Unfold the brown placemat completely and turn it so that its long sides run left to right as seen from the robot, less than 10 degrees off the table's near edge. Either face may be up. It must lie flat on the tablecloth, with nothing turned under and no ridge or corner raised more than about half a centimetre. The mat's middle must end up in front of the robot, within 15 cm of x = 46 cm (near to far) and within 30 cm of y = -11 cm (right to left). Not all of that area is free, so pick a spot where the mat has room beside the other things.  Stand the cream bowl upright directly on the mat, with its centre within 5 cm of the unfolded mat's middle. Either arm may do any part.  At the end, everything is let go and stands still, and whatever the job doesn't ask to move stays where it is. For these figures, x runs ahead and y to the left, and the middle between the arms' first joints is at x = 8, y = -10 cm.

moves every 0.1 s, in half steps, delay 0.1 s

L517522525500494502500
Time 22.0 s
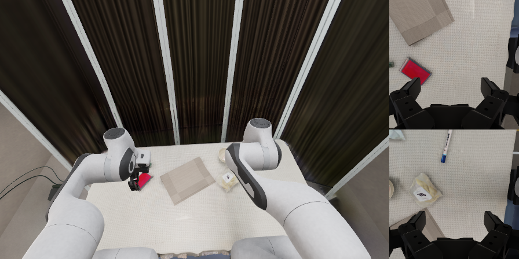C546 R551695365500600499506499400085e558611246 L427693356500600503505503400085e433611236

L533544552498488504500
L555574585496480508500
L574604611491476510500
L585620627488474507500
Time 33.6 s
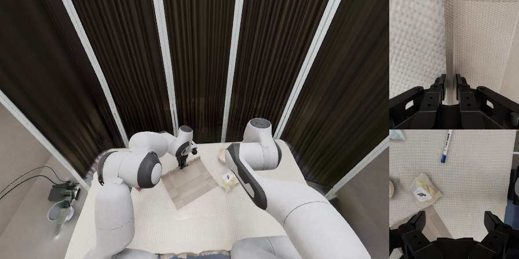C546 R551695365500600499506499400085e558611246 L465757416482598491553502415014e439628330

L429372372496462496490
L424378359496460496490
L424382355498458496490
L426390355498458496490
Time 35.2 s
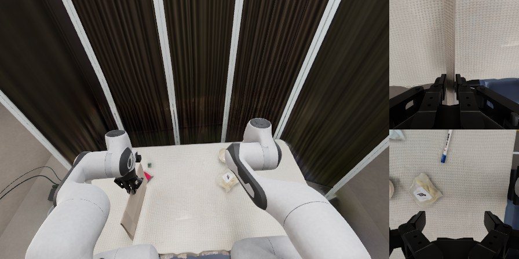C546 R551695365500600499506499400085e558611246 L417703345497598479600503498014e437608245

L568550472504486494490
L589568493502494494490
L600576506
L606574510
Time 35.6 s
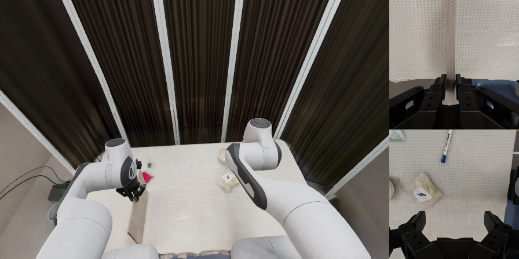C546 R551695365500600499506499400085e558611246 L423708339499598480600502506014e440611238

L605572512
L605568514
L605564516498498494490
L597556516498498494490
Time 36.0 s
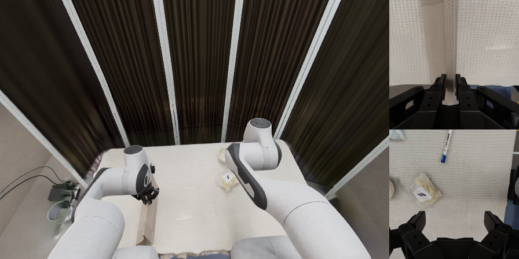C546 R551695365500600499506499400085e558611246 L437717340498598482600503506014e439610239

L589550515498500494490
L571540514498500494490
L559534512498498492490
L543524511498498492490
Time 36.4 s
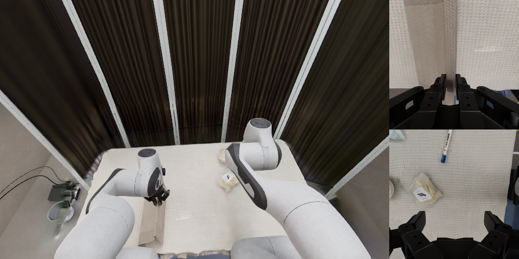C546 R551695365500600499506499400085e558611246 L447722341498598482600503506014e438608244

L531516510498498492490
L525512510498498494490
L525510510498498494490
L525510510498498494490
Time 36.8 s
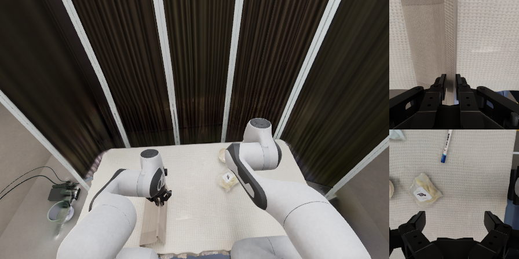C546 R551695365500600499506499400085e558611246 L448724341498598482600503506014e438608246

L525510510498498494490
L521510509498498494490
L516506507
L510502507
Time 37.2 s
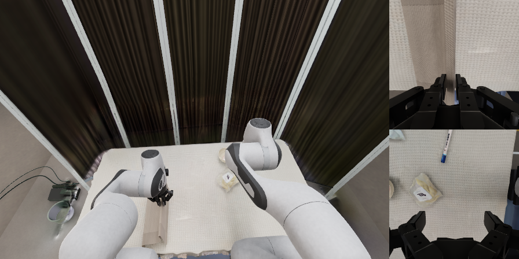C546 R551695365500600499506499400085e558611246 L450725341500598482600501507014e438607247

L504498504
L502496504
hold
hold
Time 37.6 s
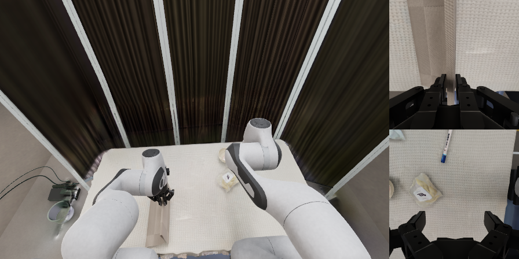C546 R551695365500600499506499400085e558611246 L452725342501598481600500507014e438606249

hold
L498498498
L498498496
L498498496
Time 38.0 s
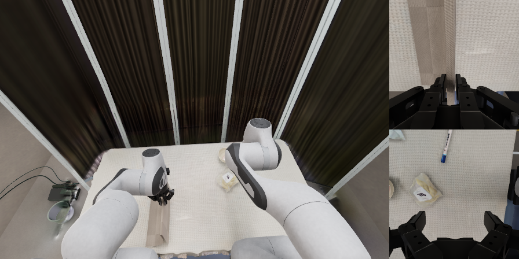C546 R551695365500600499506499400085e558611246 L452725342501598481600500507014e438606249

L498498496
L498498496
L498498496
L498498496
